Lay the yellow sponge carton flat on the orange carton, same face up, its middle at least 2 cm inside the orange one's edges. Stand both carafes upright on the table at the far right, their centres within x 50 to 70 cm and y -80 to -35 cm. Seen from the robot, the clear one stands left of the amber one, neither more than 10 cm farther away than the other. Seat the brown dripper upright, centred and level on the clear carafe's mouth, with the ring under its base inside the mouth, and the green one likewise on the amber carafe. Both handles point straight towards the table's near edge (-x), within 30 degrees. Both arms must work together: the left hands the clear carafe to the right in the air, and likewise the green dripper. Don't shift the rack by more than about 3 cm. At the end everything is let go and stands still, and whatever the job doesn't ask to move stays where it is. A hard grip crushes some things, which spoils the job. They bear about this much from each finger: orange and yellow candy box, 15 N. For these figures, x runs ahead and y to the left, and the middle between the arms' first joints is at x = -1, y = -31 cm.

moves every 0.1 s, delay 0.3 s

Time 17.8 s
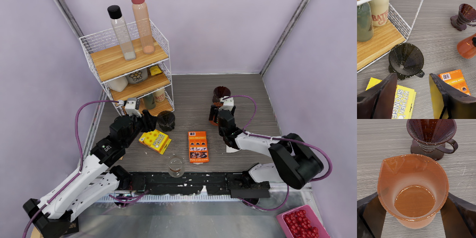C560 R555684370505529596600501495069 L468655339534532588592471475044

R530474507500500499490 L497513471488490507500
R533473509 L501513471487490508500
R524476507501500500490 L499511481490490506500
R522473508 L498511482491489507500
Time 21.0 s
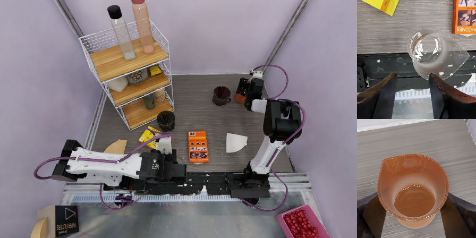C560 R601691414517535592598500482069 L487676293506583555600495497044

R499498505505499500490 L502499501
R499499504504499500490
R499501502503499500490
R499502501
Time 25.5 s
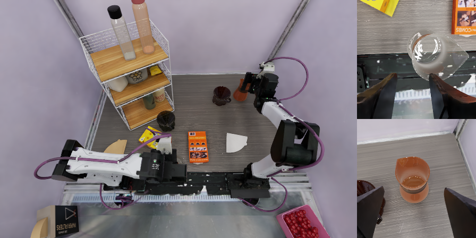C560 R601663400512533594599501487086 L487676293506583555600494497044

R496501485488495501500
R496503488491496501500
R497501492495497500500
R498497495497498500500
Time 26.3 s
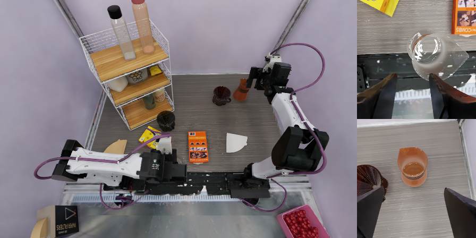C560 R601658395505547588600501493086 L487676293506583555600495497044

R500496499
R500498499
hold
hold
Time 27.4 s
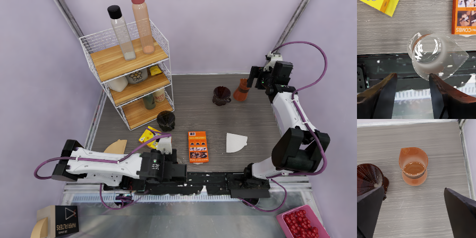C560 R600655394504546589600501495086 L487676293506583555600494497044

R461508471504487502500 L499520510500500500500
R459508472504486502500 L500519509
R459510471504485502500 L500518509
R468511479503488502500 L500514507
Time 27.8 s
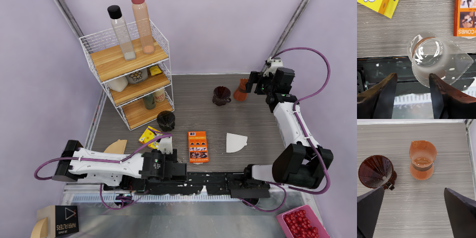C560 R595654385498542591600502502086 L487680295506583555600495496044

R467511478503488502500 L500511505
R466511477503488502500 L499508503
R461514471502487502500 L497509503
R468512477502489501500 L496509503
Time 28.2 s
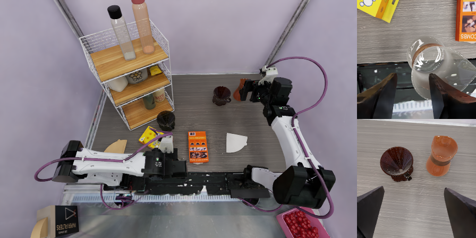C560 R584652376485536592599503514086 L488684297507583555600495496044

R468510477502489502500 L496508503
R468514476501489502500 L496507502
R463518471501487502500 L495506501
R469516476500489502500 L495507501
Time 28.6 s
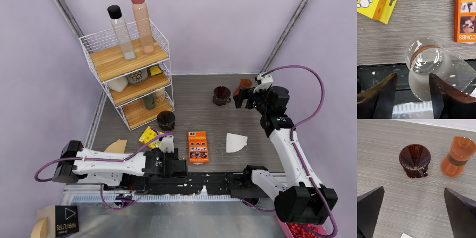C560 R576652368476531592597503524086 L488684297507583556600494495044

R469515477500489502500 L495506501
R468517477500489502500 L496505501
R462521472499488502500 L498502500
R471519478499491502500
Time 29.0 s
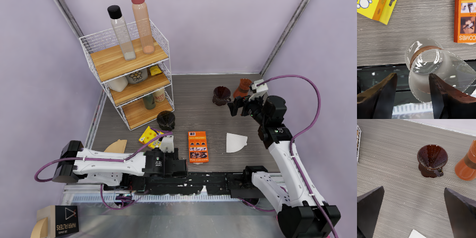C560 R566650359465525590593502536086 L488685298506583556600495496044

R471520485500492502500 L500500499499500499460
R469527491499492502500 L500500499499500499460
R463535491498491502500 L500500499499500499468
R460535495500490503500 L498502499499501501494
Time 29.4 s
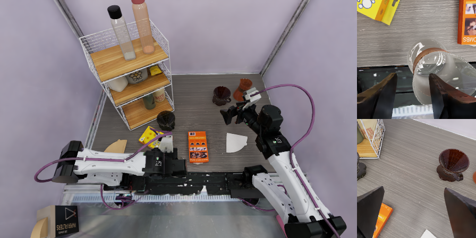C560 R557651351453520586588501548086 L487686298506583556600495496038

R462531501503492503500 L498501499499501501494
R466528506504493503500 L498501499499501501494
R471524508503495503500 L498501499
R477518507503497503500 L498501499
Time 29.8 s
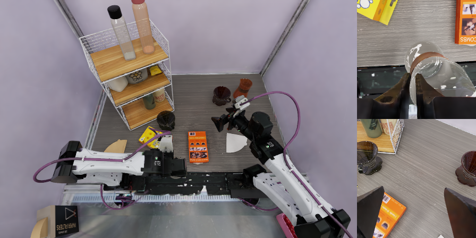C560 R545658346441519579580501560086 L488686298508583555600493496006

R486509506503499504500 L498501499
R492507503502500503500 L499501499
R497506502 L499496499
R498509501 L499491499
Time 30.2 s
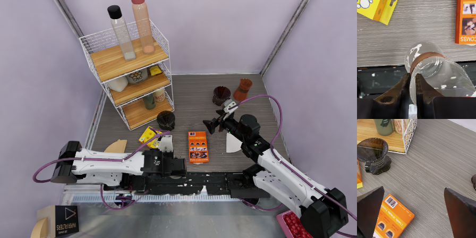C560 R536665348435517574575500566086 L488686298508583555600493496006

R499513500497501501500 L499477502
R499515500497501500500 L501463505500501500494
R499514499496501500500 L503453515501504499494
R499509500 L508449525502506497494
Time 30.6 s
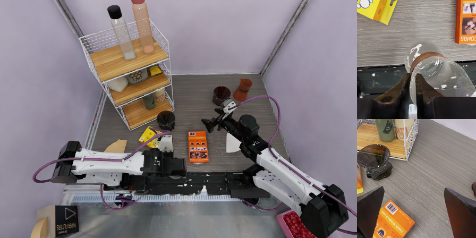C560 R535663349434513574575499566086 L487685298507584554600494495006

R500504500 L506457525502507497494
L506460529502510498494
L507461530502513497494
L509458535502514496494
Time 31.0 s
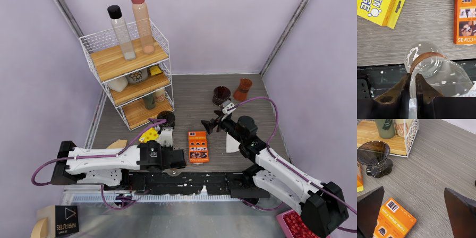C560 R535666348435515574575501566086 L486676302507584553600496493006

L512455538502515495494
L516453538503516494494
L518454539503517493494
L518465530503514495494
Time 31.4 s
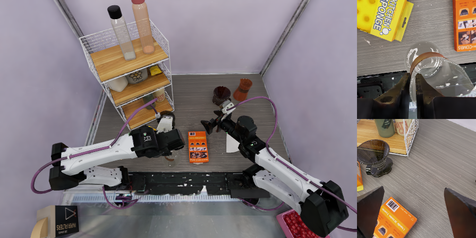C560 R535667348435516574575501566086 L484667312509586550599499485006

L519468531503515495494
L521467534503516494494
L522463542503516493494
L520467535504513493494
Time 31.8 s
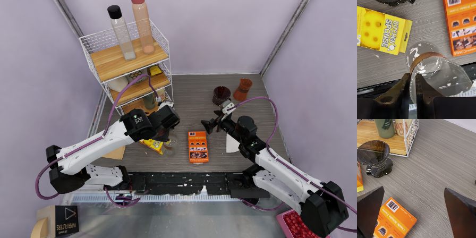C560 R535666348435515574575501566086 L485659321515587548596498473006

L524474534504515494494
L527479534504517494494
L531479544504518493494
L527481537504514493494
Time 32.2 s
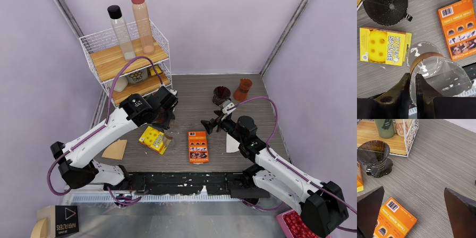C560 R535666348435515574575501566086 L487653332520587545593497463006

L529481538505515493494
L533481539505517492494
L536480546506518491494
L530484539505515492494
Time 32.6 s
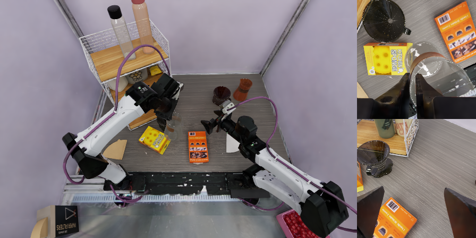C560 R535666348435515574575501566086 L490653340524588540588497452006

L530488536505515493494
L532487536505517493494
L534485538505517492494
L537496534504515493494
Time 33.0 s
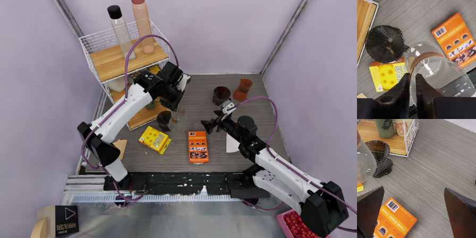C560 R535666348435515574575501566086 L496653352531588535580495440006

L539507526503514494494
L539510518502513494494
L541509514503512493494
L541505513505510492494
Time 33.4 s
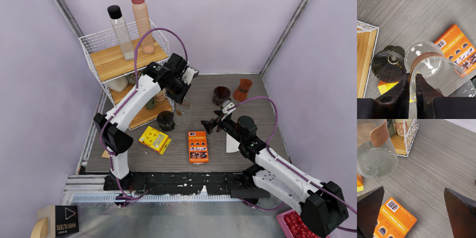C560 R535666348435515574575501566086 L504656363537588530571495430006

L540501511506508491494
L541496510507507490494
L539494510507506490494
L535492510506505490494
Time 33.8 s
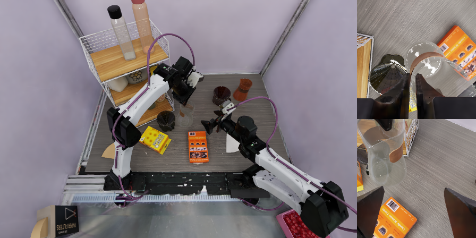C560 R535666348435515574575501566086 L508664365537590524566493425006

L532490510506505490494
L530488510506504490494
L530488509506504490494
L530488508506504490494
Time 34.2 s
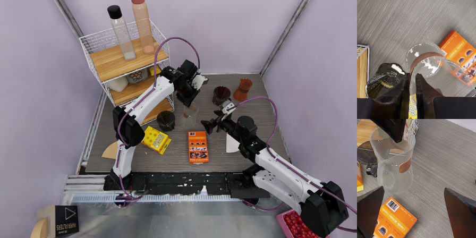C560 R535666348435515574575501566086 L513668366538589523562493422006

L531489507506504490494
L530487507506504491494
L527486506506503491494
L525485506506503491494
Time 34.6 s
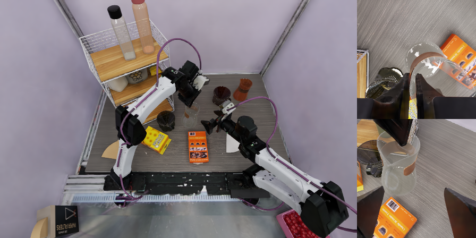C560 R535666348435515574575501566086 L515670367539589523561493421006

L523484505505502491494
L522484505505502491494
L522484504505502491494
L520485504505502492494
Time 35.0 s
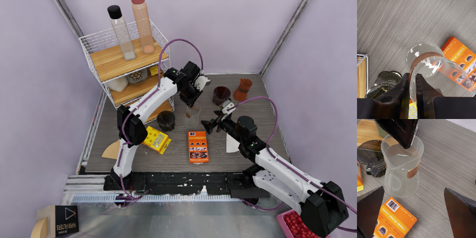C560 R535666348435515574575501566086 L516670368540589523560493420006

L515488504504501494494
L508492503502500496494
L502497502
L499501501
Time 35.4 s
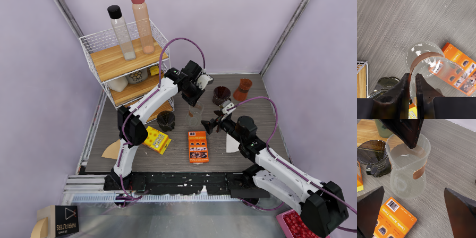C560 R535666348435515574575501566086 L521667368546585525557493418006

L498502500
L497502500
L497502500
L498502500
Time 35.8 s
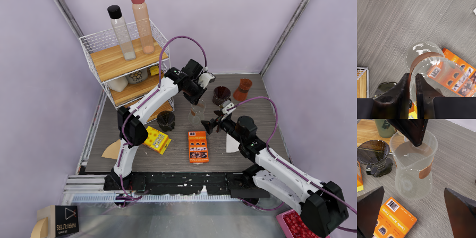C560 R535667348435515574575501566086 L522666369548584526557493418006

L498502500
L499502499
L498502499
L499501499
hold
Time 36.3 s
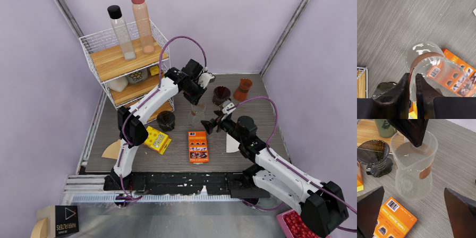C560 R535667348435515574575501566086 L522666369548584526558493419006

hold
hold
hold
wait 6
R498500499501502500500
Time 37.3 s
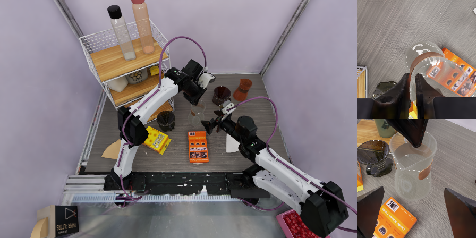C560 R535667348435515574576501566086 L522667368547584526558492419006

R497500499501503500500
R493501499501507500500
R490502500501509500500
R485504509501510500500
R484506520501511501500
R485505530501510502500
R484497532503508503500
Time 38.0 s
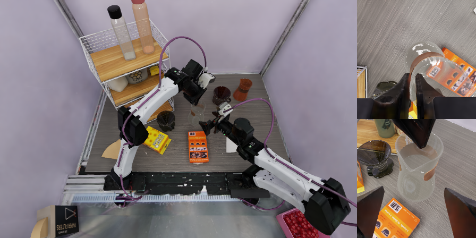C560 R531667347438516577577500563086 L522667368547584526558492419006

R484483530506505506500
R484471526509503508500
R485474521508502508500
R488480518506501506500
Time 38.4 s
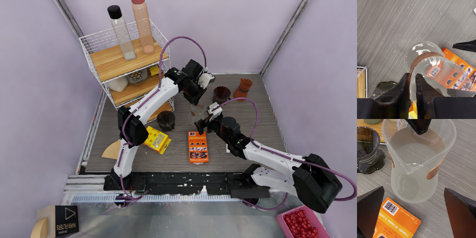C560 R528677354445525580582498557086 L522667368547584526558492419006

R489482516505501506500
R490483515505501505500
R490483514505501505500
R491483512505501505500
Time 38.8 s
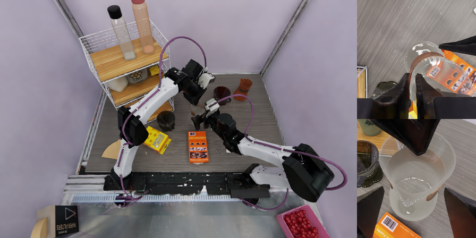C560 R524676358445521581582499557086 L522667368547584526558492419006

R492484512504501505500
R493483512504501505500
R494483510504501504500
R495484508504500504500
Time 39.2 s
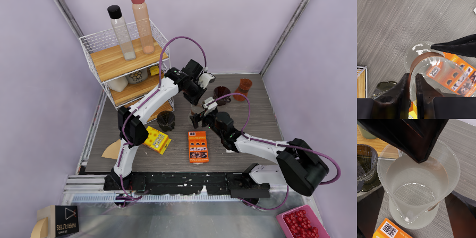C560 R523676360445520581582499557086 L522667368547584526558492419006

R496484506504500504500
R496485506504500504500
R496485506503501504500
R497486506503501504500
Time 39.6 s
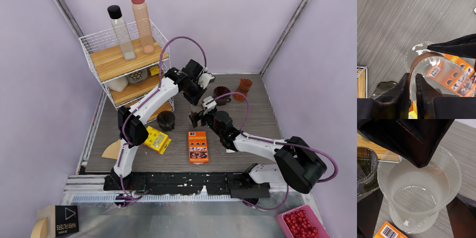C560 R522676361445520581582499557086 L522667368547584526558493419006

R497487505503501503500
R498491504502500502500
R499496502501500501460
R500500501500500501460
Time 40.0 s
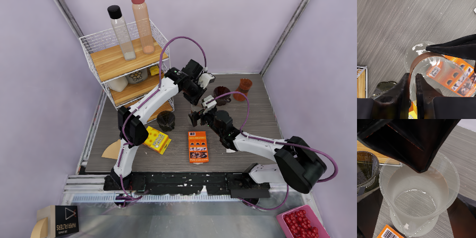C560 R521673362444516581582500557086 L522667368547584526558493419006

R500501500500500500460
R498500498500499500460 L501499501
R498500498500499500460 L501499501
R499500499500500500460
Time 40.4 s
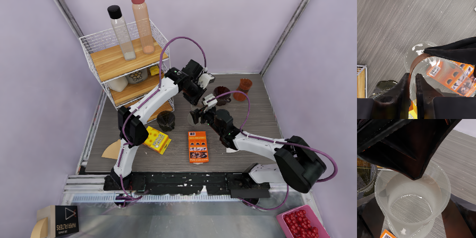C560 R522672363445515582583500555070 L522667368546585525558493419006

L501499501
L502499500
L502499500
L501499500
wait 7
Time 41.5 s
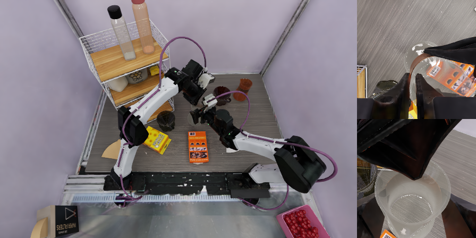C560 R522672363446515583584500555070 L522667368547585525558493419006

L501499501500500500538
L501499501500500500538
L500500500500500500533
L498501497
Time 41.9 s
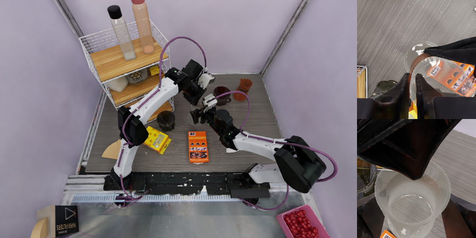C560 R522672363446515583584500555070 L522667368547585525558493419008

R502500501 L497502496
R502499501 L496502496
R502500501 L496502496
R502500501 L496502496
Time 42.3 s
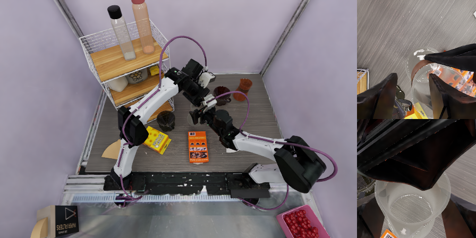C560 R521672363445516582583500555070 L523666370548583527558493418043

R502499501 L497502496
L498501498
hold
L497495498
L495490497
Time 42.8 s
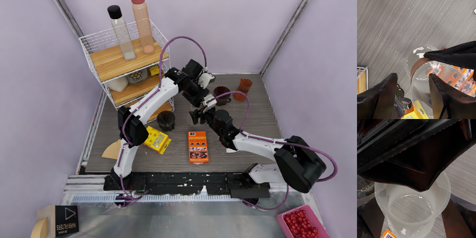C560 R521672363445516582583500556070 L522667369547584526558493419043

R505500494 L488479493
R509501488 L482467490
R509501488 L483468491
R517502488500502500490 L476466488501499499533
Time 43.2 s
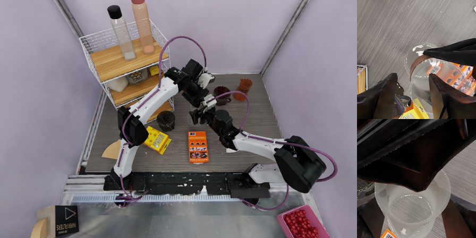C560 R521672363445516582583500556070 L521666368546585525558493419043

R524503492500503500490 L471467486501498500533
R529506507499506500490 L468479484500496501524
R529505523499508500490 L468493483499495502500
R523504532499508500490 L470507484498494503500
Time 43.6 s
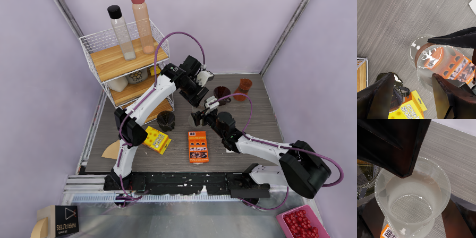C560 R525672360445515582583500555070 L518658365547585525558492419075

R514502539500507500490 L473516488499492503500
R507492544503506502490 L475519493501490503500
R504485550505506503490 L474521494502488503500
R502483538506504503490 L481512500503490501500
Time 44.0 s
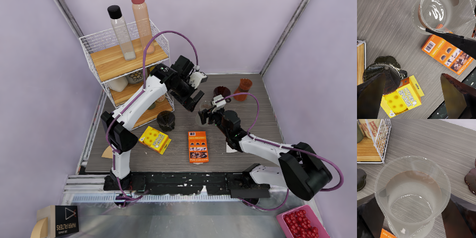C560 R535678366455521587589500546070 L509657357543587522560491420076

R497486537506503503490 L480513499504489501500
R492489538506502503490 L478517497503488501500
R488492547505502502490 L471526491502487503500
R491492539505502502490 L476518495502489502500
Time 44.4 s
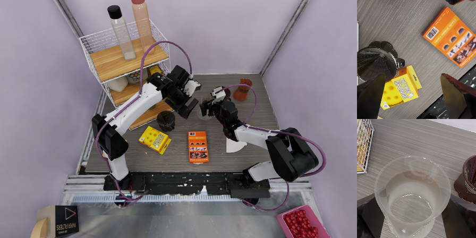C560 R537678378460521589591500541070 L503663352539589523565491424076

R491491538505502502490 L477517497503488502500
R489491539506502502490 L476519497503487502500
R486492547506502502490 L470527491501486504500
R489494539505502502490 L474522493501488503500
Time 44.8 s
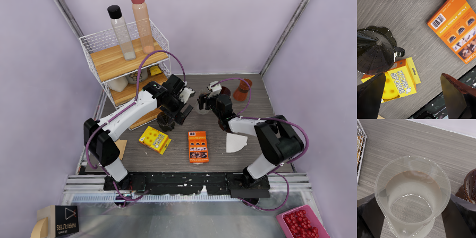C560 R534680389461521590592501540070 L497669347534591524571492430076

R490496537504503502490 L474522494502488503500
R490496538505503502490 L473524493502487503500
R488497545505503502490 L468530488501486505500
R492498535504503501490 L475523493502488504500
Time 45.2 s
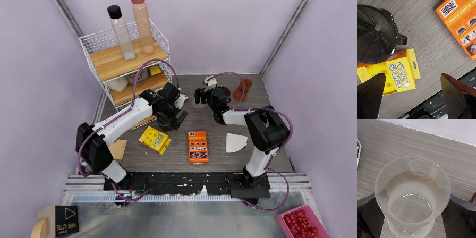C560 R529682400462520590592501539070 L490676342529593525576493436076

R496503525503503501490 L477520495502489503500
R499503518503503501490 L479519497503489503500
R499504517503503501490 L477521495502489503500
R499503517503503501490 L478520495502490503500
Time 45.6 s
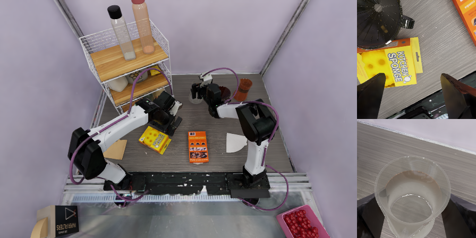C560 R525684410462519591592501539070 L483682337523594525581495442076

R500500516504503501490 L482516497502491503500
R501497514505503502490 L484514499502492503500
R502495512506503502490 L486512500502493503500
R503496509505503502490 L486512500502494503500
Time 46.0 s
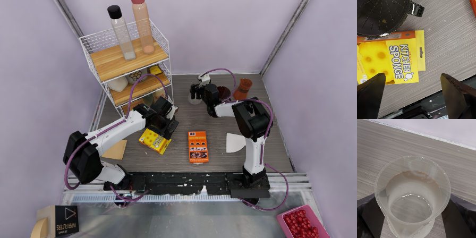C560 R524689412462521590592501539070 L479687334520595525585496447076

R503497508505503502490 L486511499502494502500
R503499508504503502490 L486511500502494502500
R503501507504503501490 L488509501502494502500
R504503506503503501490 L490508502502495502500
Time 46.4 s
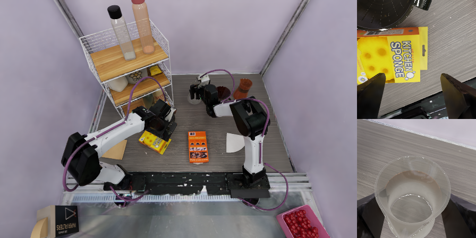C560 R524691414462519590592501539070 L477690332518595526586497449076

R504502505502503501490 L491507503502496502500
R504502505501503500490 L491507502501496502500
R505502504 L491507502501496503500
R505503504 L491507502501496503500
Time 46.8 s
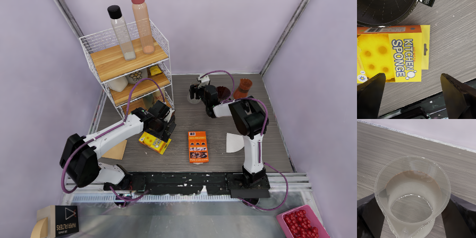C560 R523691414462516591592501539070 L476690332518595526587497451076

R505503504 L492506502501497502500
R504502504 L495504501
R503502503 L498501502
R502502502
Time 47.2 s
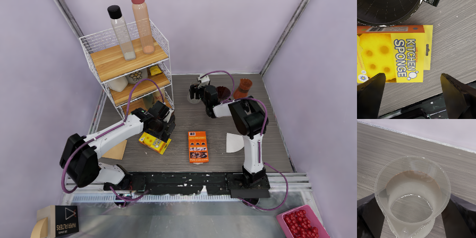C560 R524691415462516591592501538070 L475691332516595527588499452076

R501502501 L501498501
R501502500
R500502499
R500502499
